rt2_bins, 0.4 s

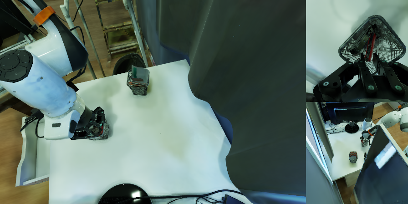R 553 217 97, 13 2 -99, -10 100 0, 25. Camera 801 272 628, -32 31 -89, 69 73 1

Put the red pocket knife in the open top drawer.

0 131 131 127 133 95 126 185
